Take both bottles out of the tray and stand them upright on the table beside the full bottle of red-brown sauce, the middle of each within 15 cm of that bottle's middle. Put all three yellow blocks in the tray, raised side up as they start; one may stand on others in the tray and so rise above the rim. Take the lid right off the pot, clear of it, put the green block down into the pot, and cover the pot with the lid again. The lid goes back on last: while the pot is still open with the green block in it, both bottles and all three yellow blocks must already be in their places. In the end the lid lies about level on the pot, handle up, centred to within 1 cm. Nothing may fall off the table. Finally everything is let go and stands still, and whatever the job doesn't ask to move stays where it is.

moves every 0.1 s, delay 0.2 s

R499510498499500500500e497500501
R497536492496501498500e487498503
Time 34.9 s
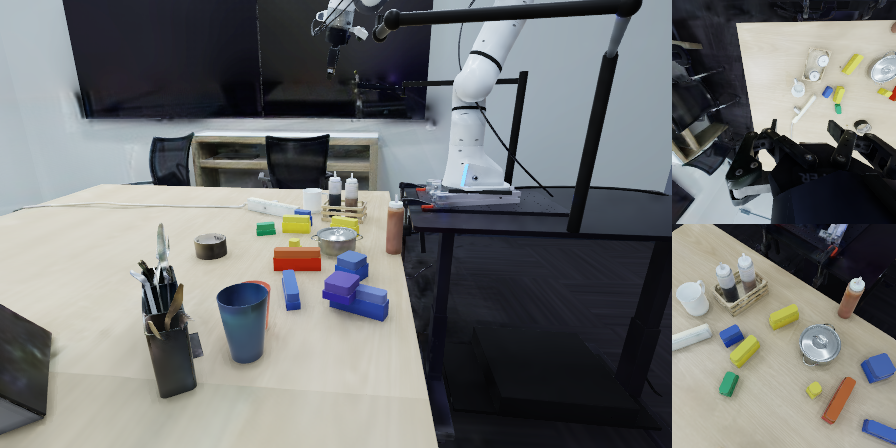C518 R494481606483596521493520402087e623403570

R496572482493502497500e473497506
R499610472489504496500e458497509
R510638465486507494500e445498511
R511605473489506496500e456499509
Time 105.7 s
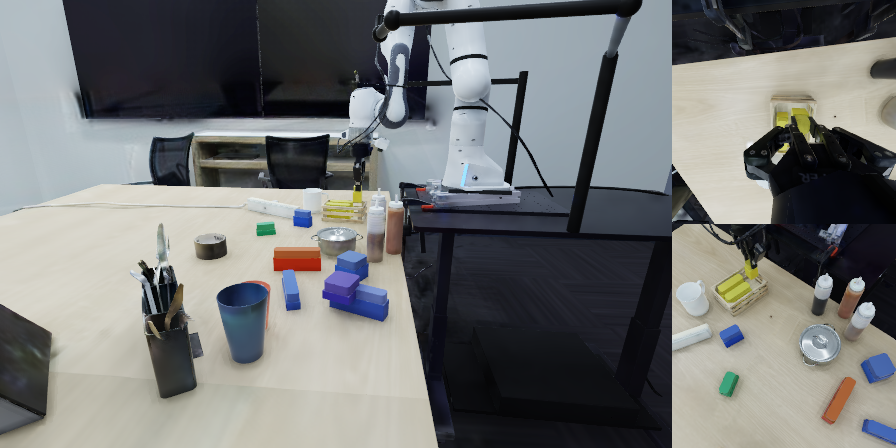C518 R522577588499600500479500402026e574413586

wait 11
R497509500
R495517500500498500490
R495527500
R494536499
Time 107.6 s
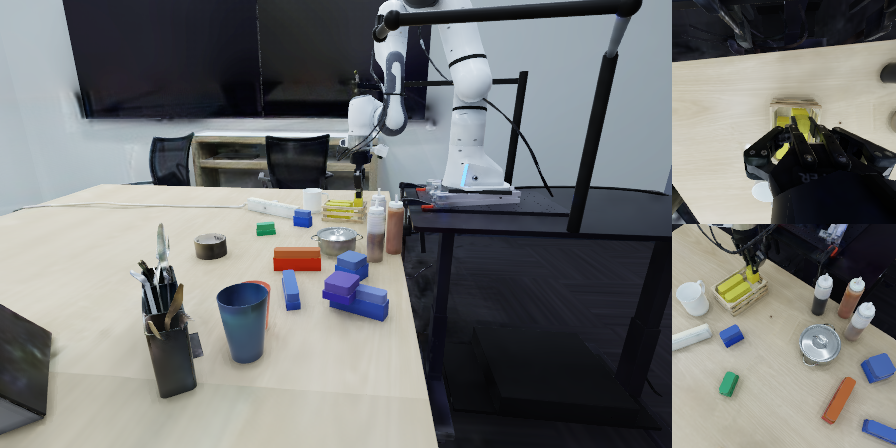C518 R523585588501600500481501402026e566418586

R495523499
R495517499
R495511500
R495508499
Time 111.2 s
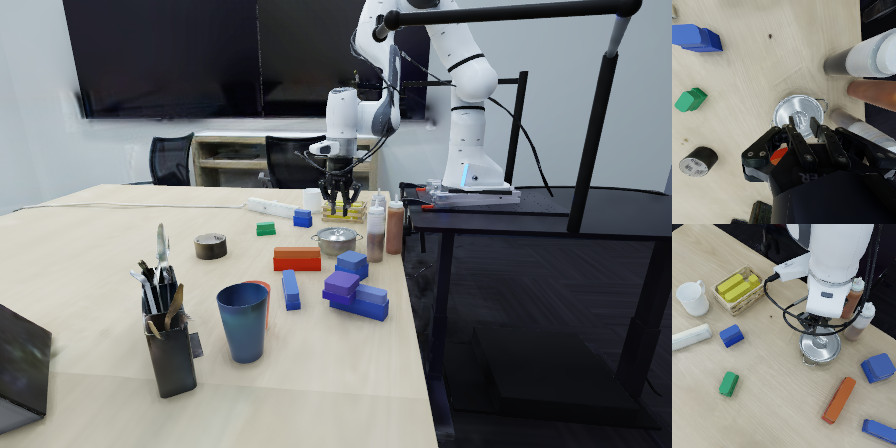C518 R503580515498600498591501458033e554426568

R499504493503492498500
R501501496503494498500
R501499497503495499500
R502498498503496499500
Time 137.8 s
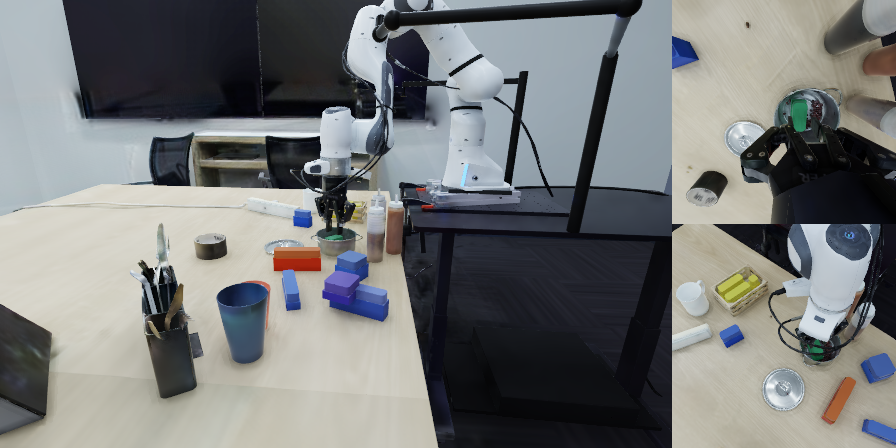C518 R499588512498600499578501437037e548434561

R440494504500483497500
R425512501500480496500
R417527496499479496500
R427539492498482495500
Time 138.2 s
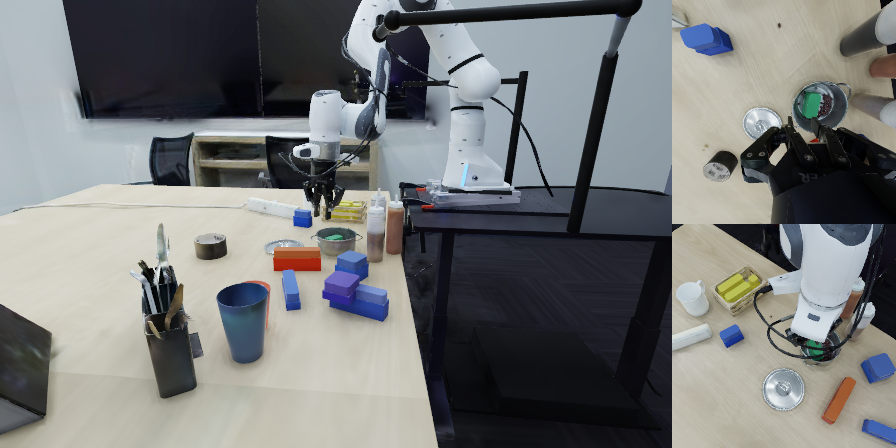C518 R485581516496600502586505449037e549433565

R439545490497484495500
R456541490497488495500
R466535491497491495500
R477525493498494496500
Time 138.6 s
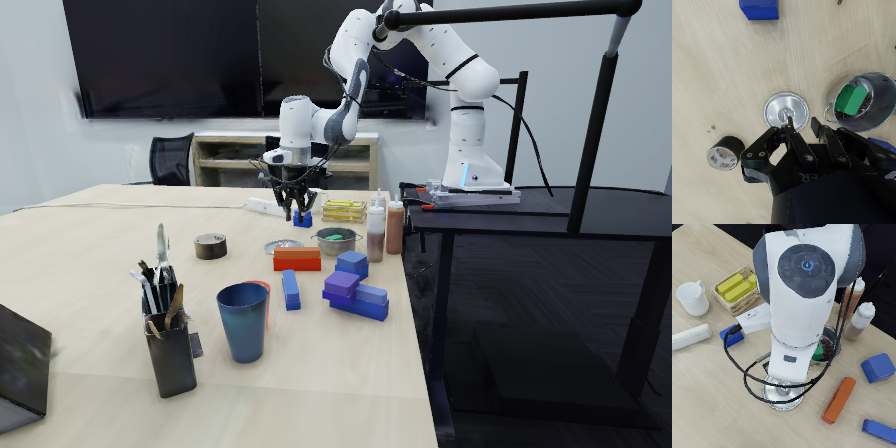C518 R468587517496600502592504462037e541443567

R483518495498495496500
R490513496498496496500
R493510496498497497500
R496509497498498497500
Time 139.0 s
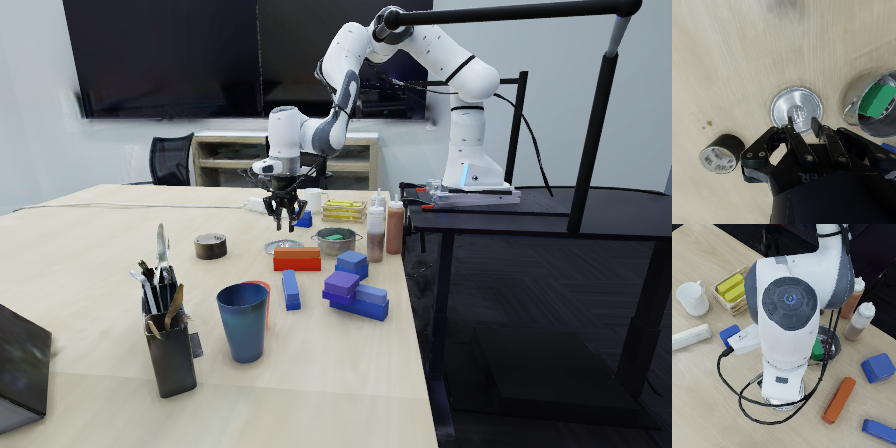C518 R462593516497600501595503468037e537451567

R497508497499499497500
R497508497499499497500
R497508497499499497500
R498508497498499497500
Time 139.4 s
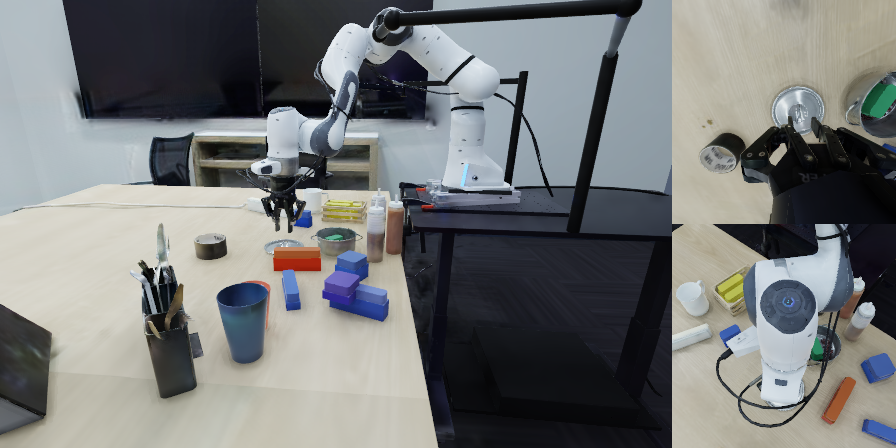C518 R461593516497600501595503468037e537452567

R498507498498499497500
R499504499
hold
R501499499
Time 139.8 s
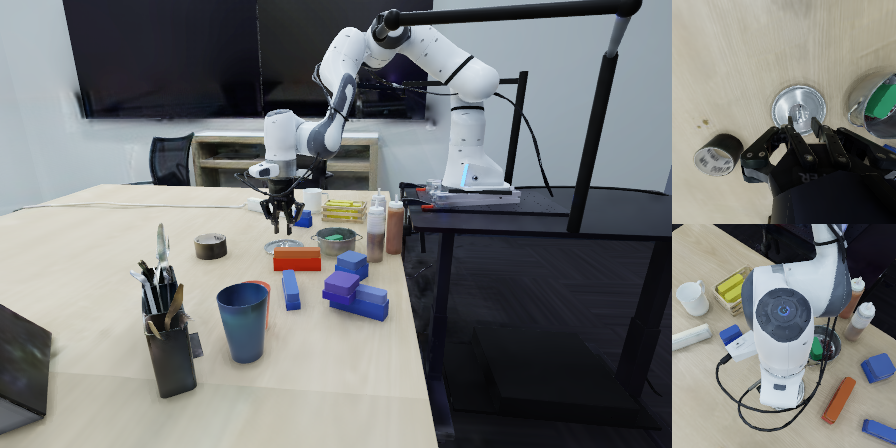C518 R461595515500600500595500470037e536455568

R502498499
R502498499
R502498500
R501498501
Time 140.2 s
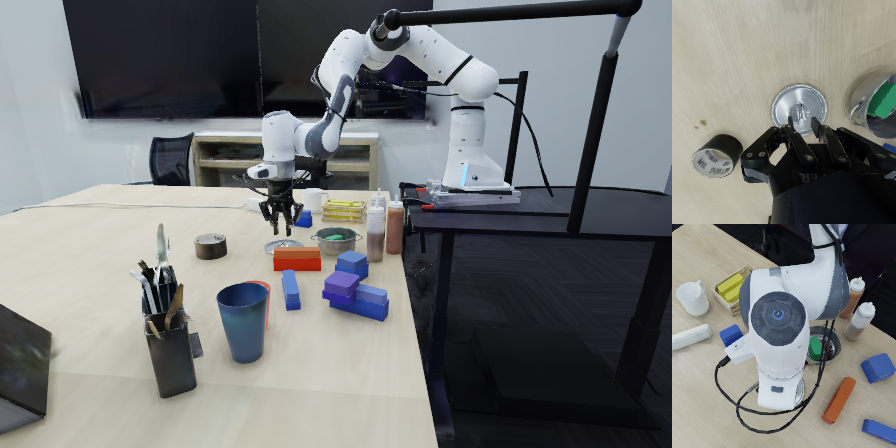C518 R460595515501600499595499469037e535456568

R501498501
R501498501
R501498501
R501498501
R501498501
R501498501
R501498501
R501498502
R501499502
R501500502
R502500502
R502500502
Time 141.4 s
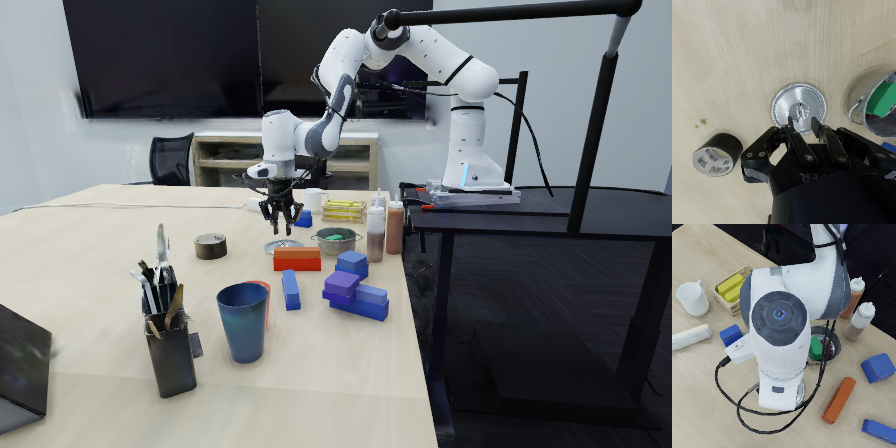C518 R460595515501600499595499469037e535456568

R501500501
hold
hold
hold
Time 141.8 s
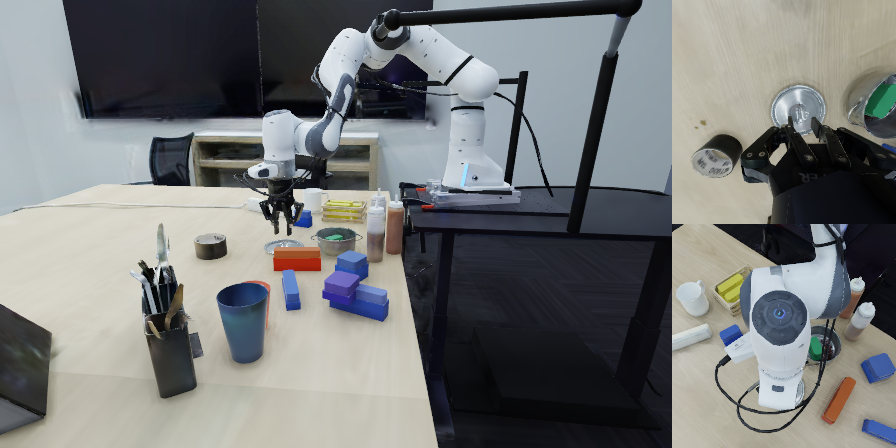C518 R461595515501600500595499469037e535455568

hold
R498512499
R497523499
R497529498
R497534496
R494529494
R491522493498501502500
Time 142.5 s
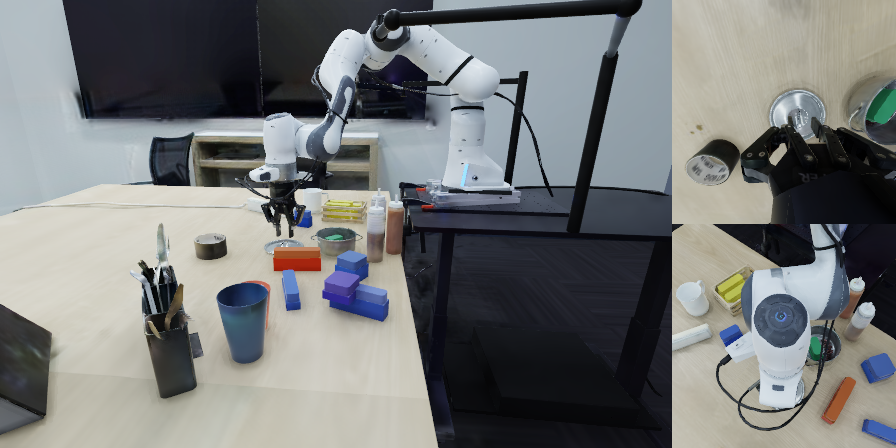C518 R462598517502600502595499470037e535456567

R490515493498501503500
R489511493498501503500
R489509493498501503500
R490509493498501503500
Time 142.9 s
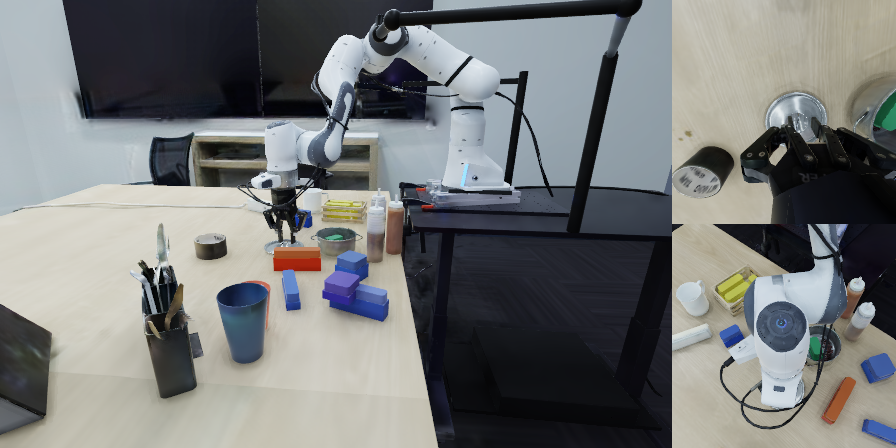C518 R463602517502600502595498470037e534459566

R492509495498501502463
R496508497499501501463
R498505499500500501466
R499502500500500501476
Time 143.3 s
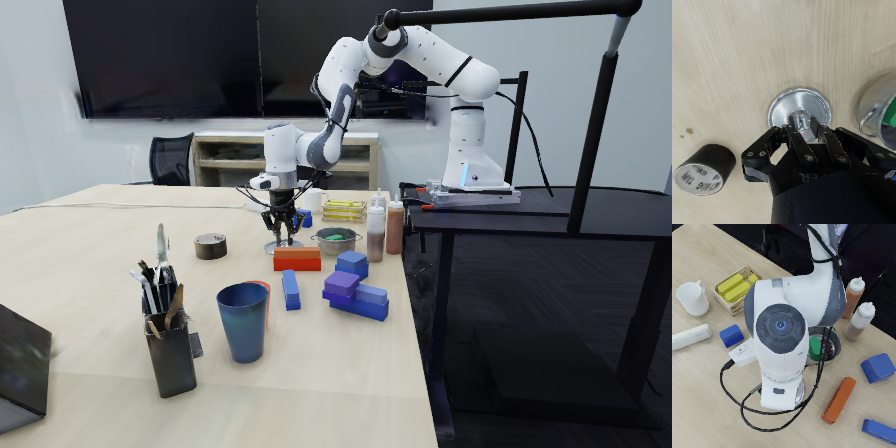C518 R461604515501600500595499469024e534461566

R499499500500500501485
R499498500500500500494
R500498500
R500498500
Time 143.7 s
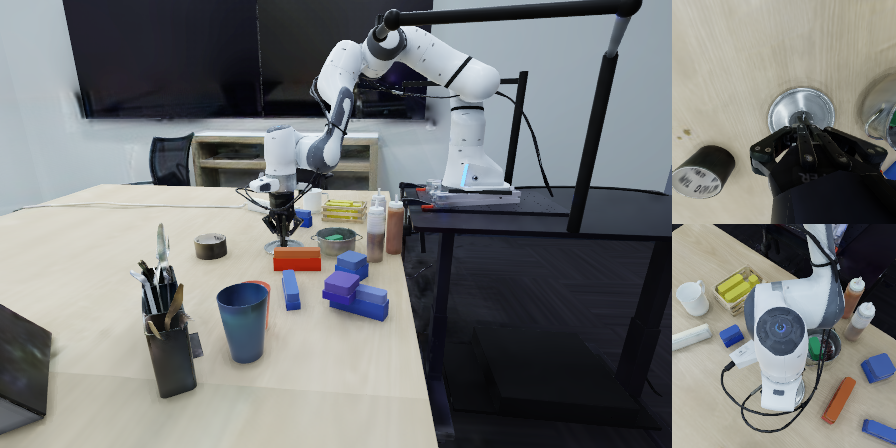C518 R461605515500600500595499469004e533462566

R501498500
R501498500
R501498500
R501498501
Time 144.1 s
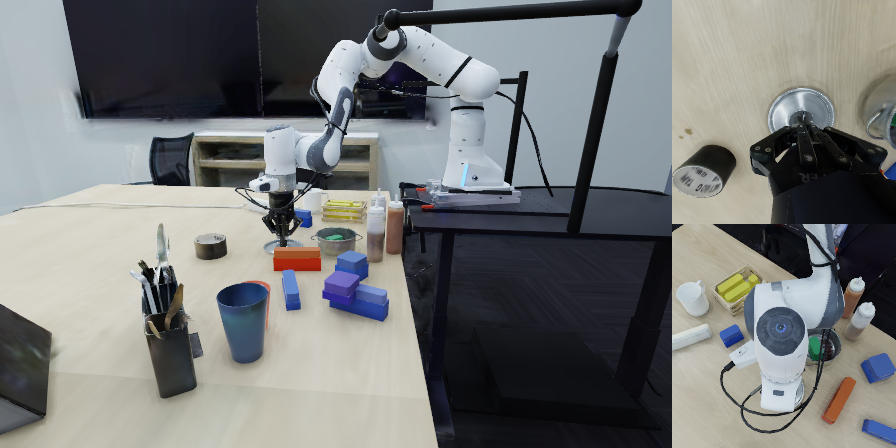C518 R461605515500600500595500469004e533462566

R501499501
R501499502
R502499502
R502499502
R502500501
R503500501
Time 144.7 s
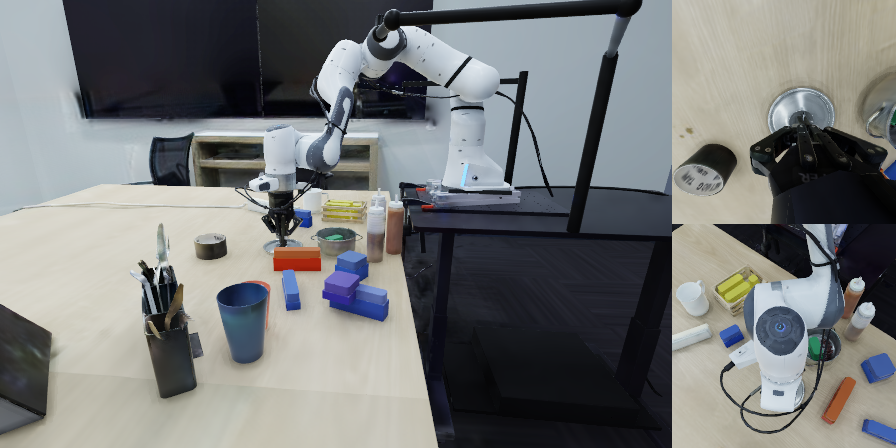C518 R460604515500600499595500469004e533462566

R502500501
hold
hold
hold
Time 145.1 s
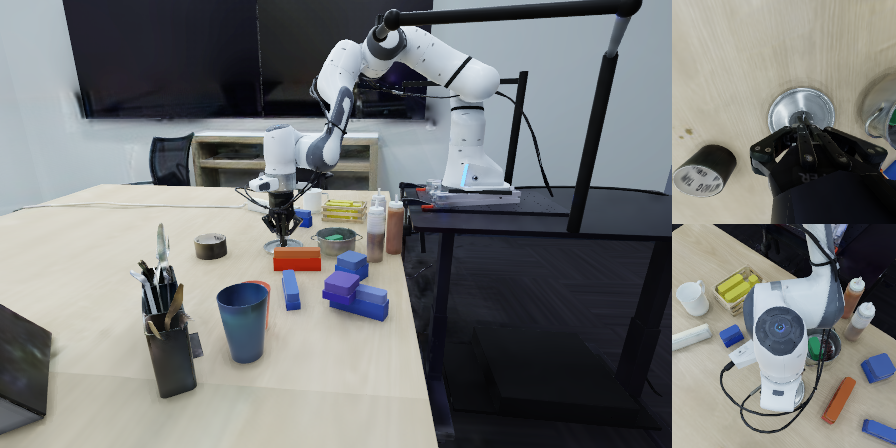C518 R461604515501600499595499469004e533462567

R504489501
R507479503
R509456504
R511434506
R521429505
R533433504
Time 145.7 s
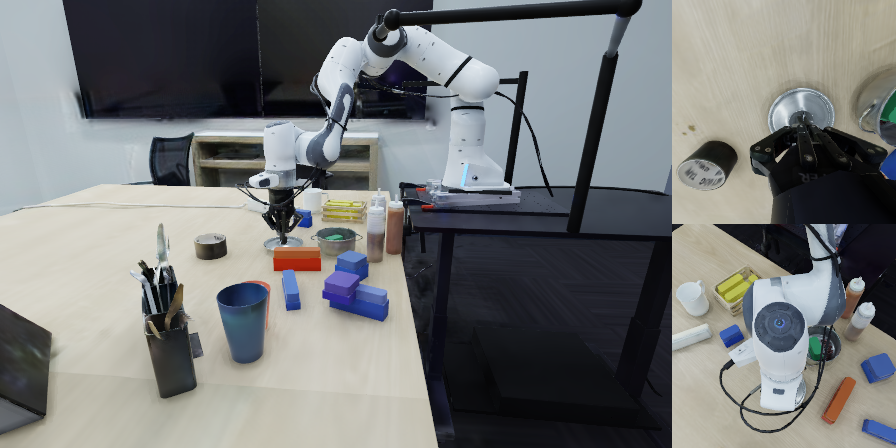C518 R461598514500600498595499469004e535457568

R557454500
R575474497
R586487496
R586492495
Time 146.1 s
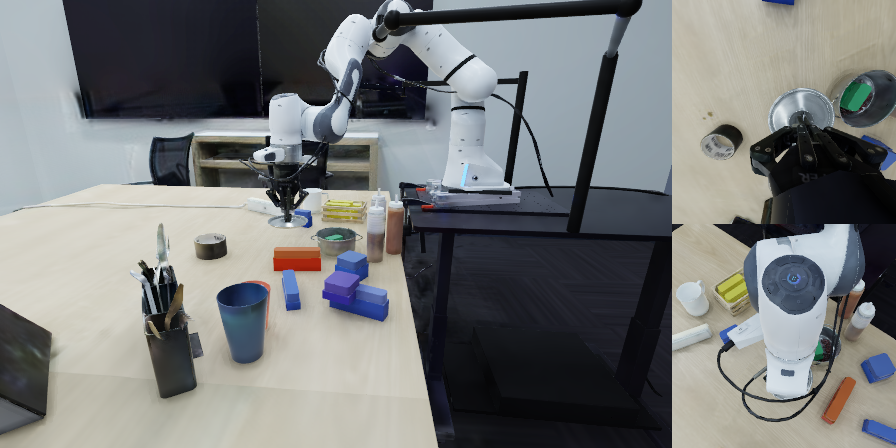C518 R468583514500600500596500471004e540445570

R574494497
R562495498500502503497
R541500500500502504497
R526506500500501504497
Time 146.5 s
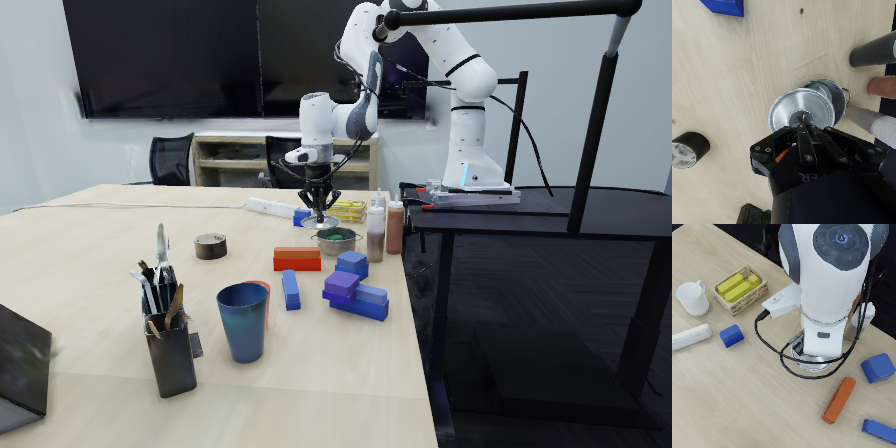C518 R492583510504600500595496470004e546435569

R511510501499501504497
R502513501499501504497
R497512500499501504497
R496513498498501503497
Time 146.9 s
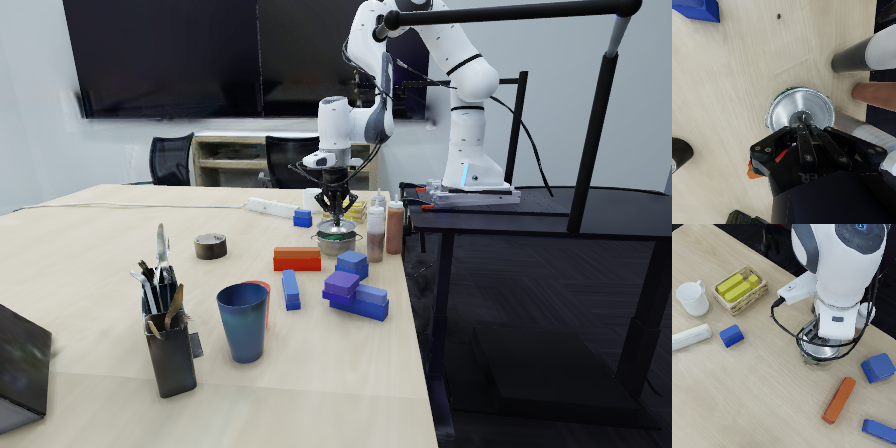C518 R502587511503600501595498470004e548433566

R497511496498501502497
R497510495498501502497
R496507495498501503497
R494505494497501503497
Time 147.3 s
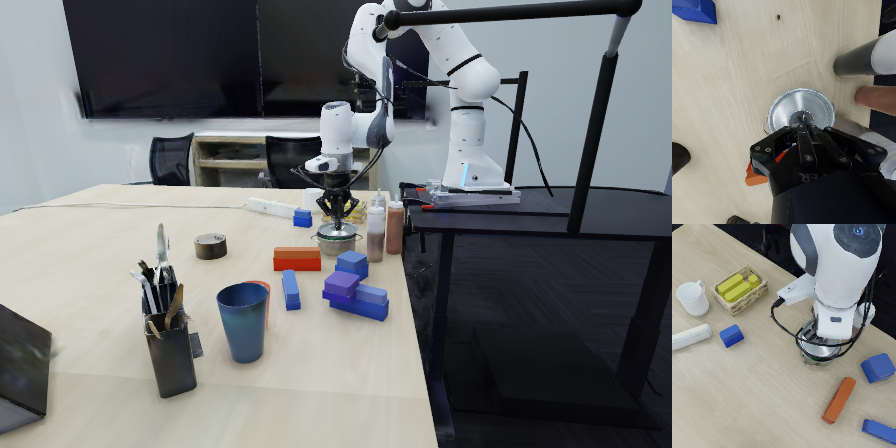C518 R503589512503600502595498470004e548434565

R494503494497502503497
R494501494498502503497e501501491
R494501495498501502497
R494501494498501502497
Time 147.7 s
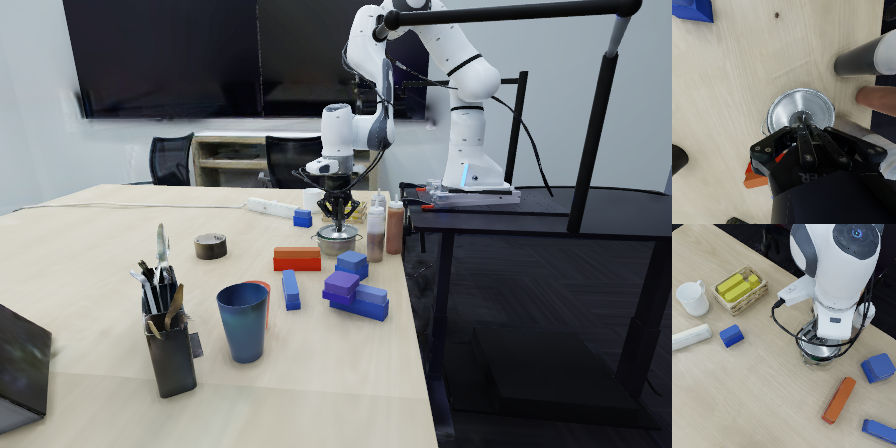C518 R503591512502600502595498470004e547435564

R495500495
R496500497
R497500498
hold
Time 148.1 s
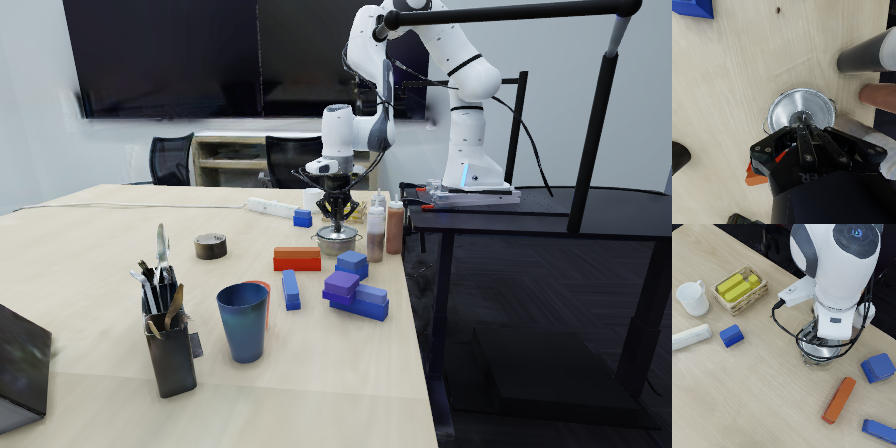C518 R502591511500600500595500470004e547435563

hold
hold
hold
hold
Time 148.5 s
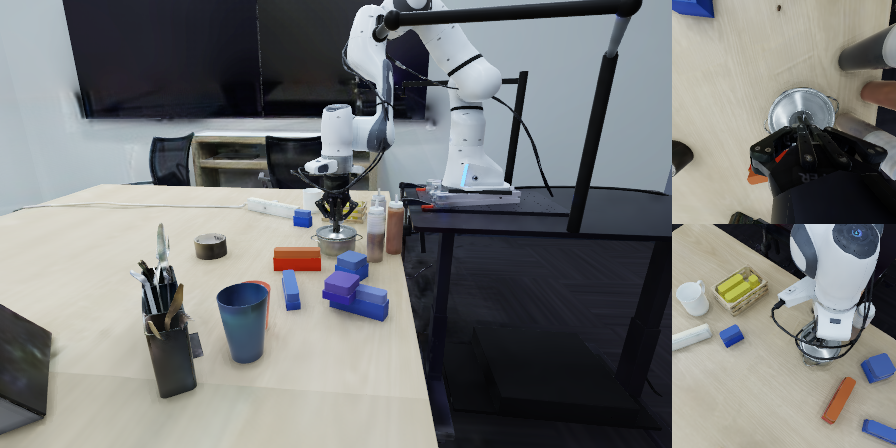C518 R501591510500600500595500469004e547435563

hold
R500503500
R500506499
R499507499
R499508499
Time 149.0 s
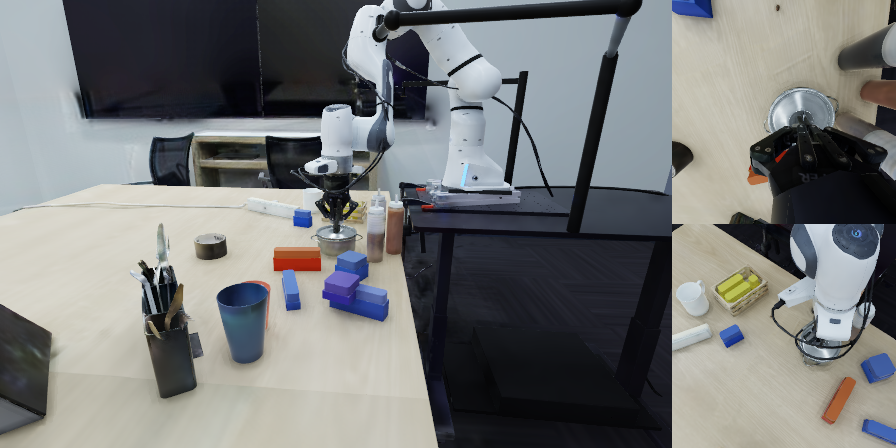C518 R501591510500600500595500468004e547435563

R499506500
R499504500
R500501501500499500526
R501500502500499500526
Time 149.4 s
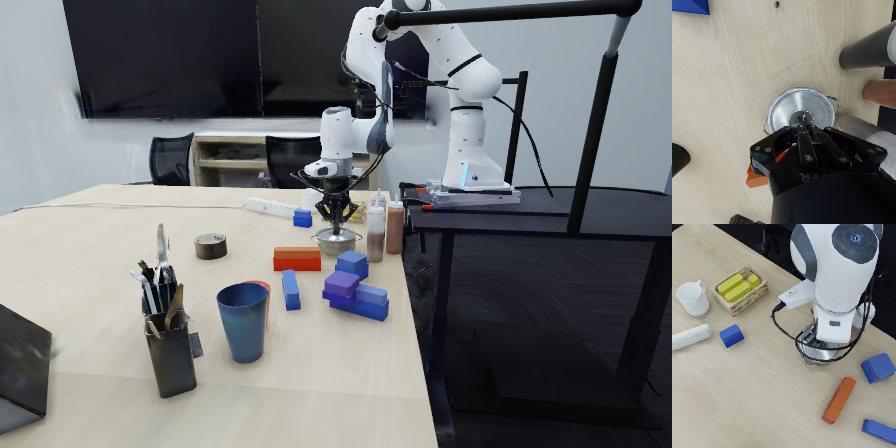C518 R501592510501600500595499468004e546436562

R501500502500499500524
R501500502500499500515
R503502503500499500507
R504503503
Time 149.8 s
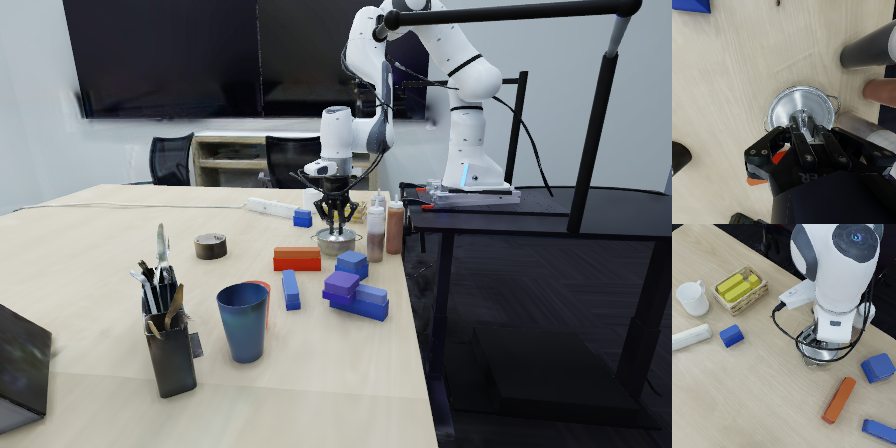C518 R501592510500600499595500469026e547436562

R504503503
R504503503
R504503503
R504503503
R506494505501499500517
R509486506501499500517
R509469504501499500537
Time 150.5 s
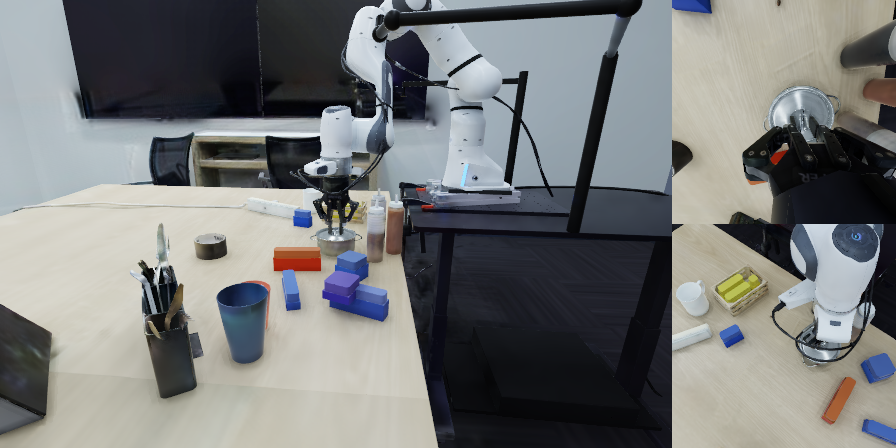C518 R501592510500600499595500469031e547435562

R506451501500499500528
R501443496501500500520
R499442496502500500511
R500452497503499500500
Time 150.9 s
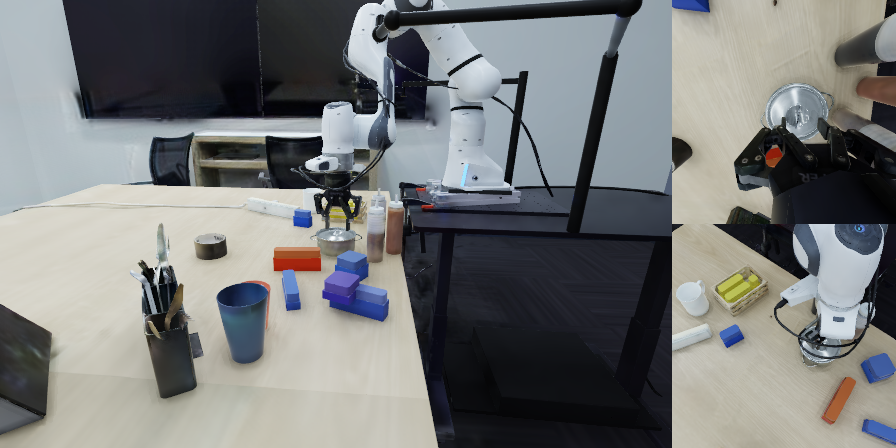C518 R502585507500600497595499469067e549432563

R502463498503499500500
R501473500503499499500
R499480501503500499500
R499485503503500499500
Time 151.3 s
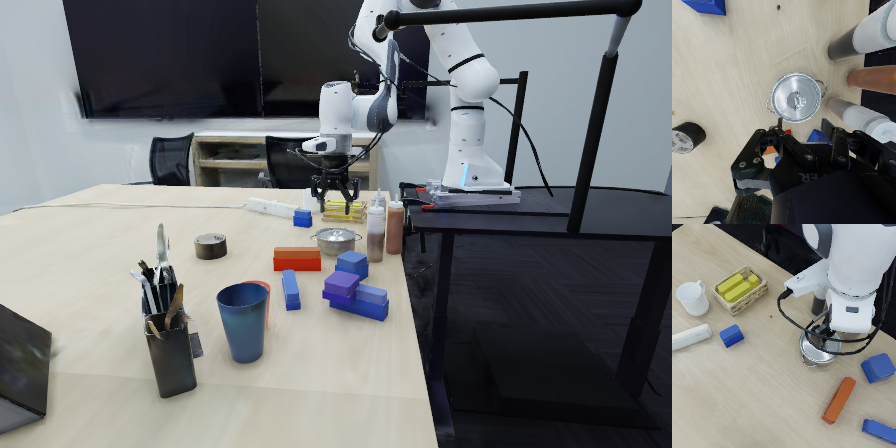C518 R500575504499600497595500469070e554427565

R498487504
R499488505
R499489505
R499489505
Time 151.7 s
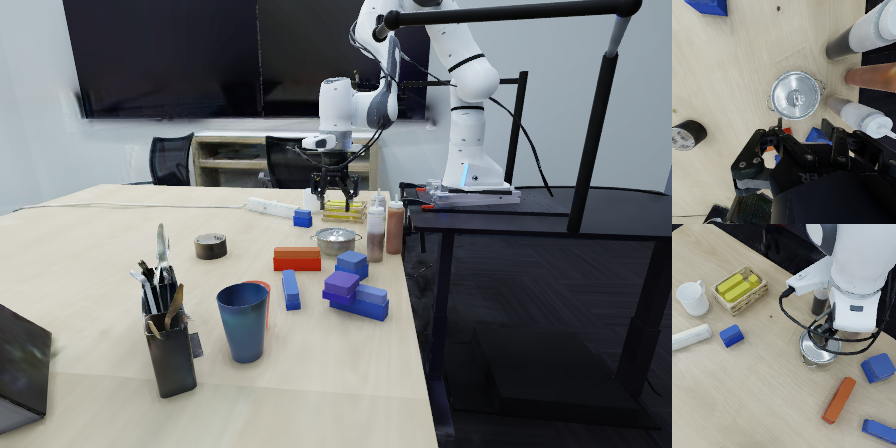C518 R500574503500600498595500469070e555426565

R499489505
R499489504
R499492503
R500495502
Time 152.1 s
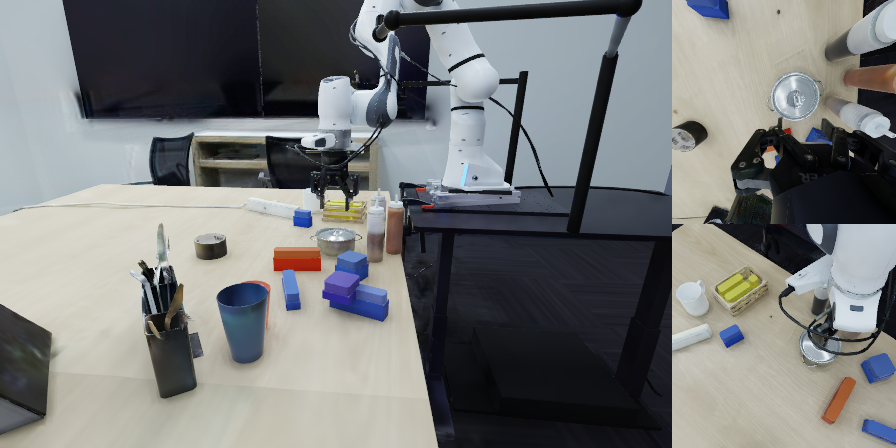C518 R500573504500600499595499469070e556425565

hold
R502501500
R502502500
R502502500
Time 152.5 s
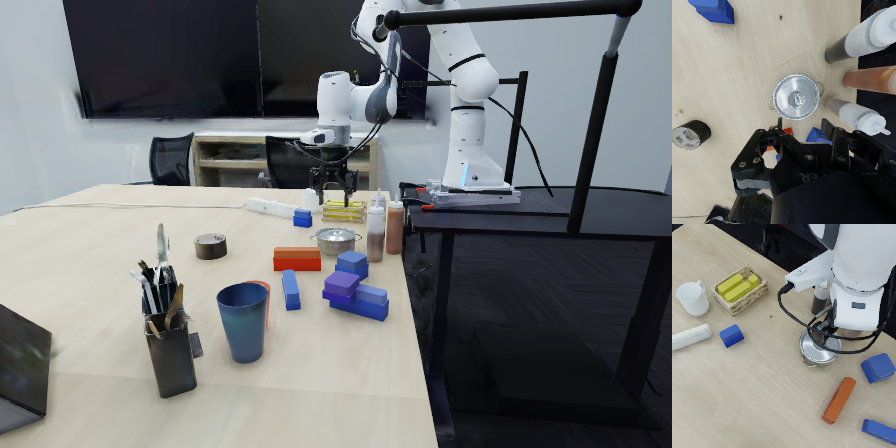C518 R499571504500600500595500469070e557424565

R502502500
R502502500
hold
hold
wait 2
